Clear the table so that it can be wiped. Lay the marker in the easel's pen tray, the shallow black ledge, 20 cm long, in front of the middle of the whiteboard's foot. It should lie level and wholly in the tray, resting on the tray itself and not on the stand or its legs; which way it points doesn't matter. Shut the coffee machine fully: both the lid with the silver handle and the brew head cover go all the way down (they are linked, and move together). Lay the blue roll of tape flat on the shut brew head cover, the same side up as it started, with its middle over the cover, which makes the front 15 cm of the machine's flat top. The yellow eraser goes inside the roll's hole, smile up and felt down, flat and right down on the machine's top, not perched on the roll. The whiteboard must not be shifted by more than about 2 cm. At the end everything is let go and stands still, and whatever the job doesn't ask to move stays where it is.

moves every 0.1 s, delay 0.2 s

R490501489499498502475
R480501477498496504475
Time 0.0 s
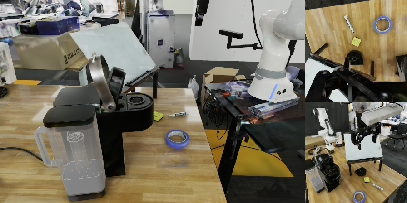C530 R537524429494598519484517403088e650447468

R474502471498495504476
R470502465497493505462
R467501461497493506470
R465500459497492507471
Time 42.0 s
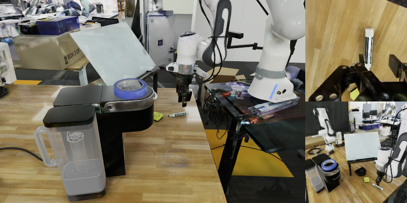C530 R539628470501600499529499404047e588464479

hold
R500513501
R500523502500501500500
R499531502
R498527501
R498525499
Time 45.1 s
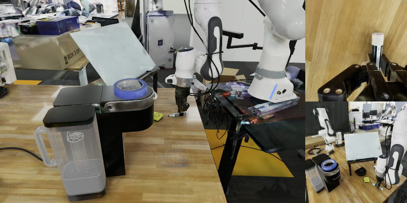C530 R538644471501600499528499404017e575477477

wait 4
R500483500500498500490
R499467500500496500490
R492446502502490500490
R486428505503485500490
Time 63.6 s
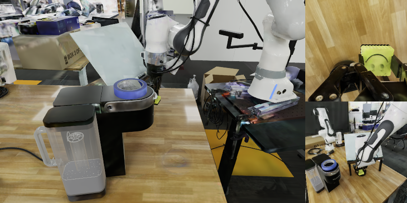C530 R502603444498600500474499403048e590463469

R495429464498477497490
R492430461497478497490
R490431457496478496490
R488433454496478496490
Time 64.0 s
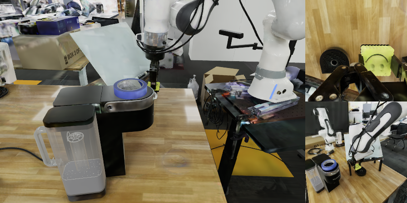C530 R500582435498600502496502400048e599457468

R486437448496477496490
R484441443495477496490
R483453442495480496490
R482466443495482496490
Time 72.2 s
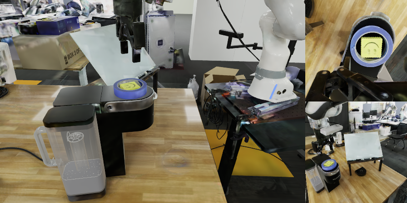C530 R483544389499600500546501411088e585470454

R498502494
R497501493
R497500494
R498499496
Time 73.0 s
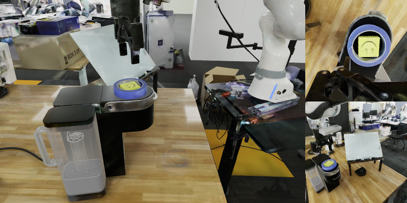C530 R483545388502600499547498411088e583472453

R501499501
R501499502
R501499501
R501499501
hold
hold
R501499501
R501499501
R501499501
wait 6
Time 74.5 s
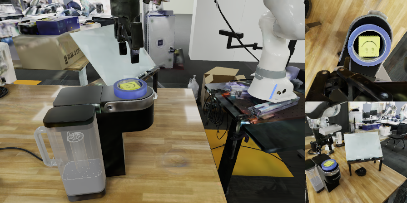C530 R483544388502600499546498411088e583472453

hold
hold
hold
hold
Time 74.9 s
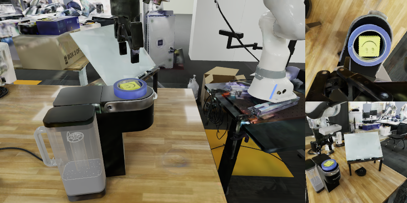C530 R483544388502600499546498411088e583472453

done
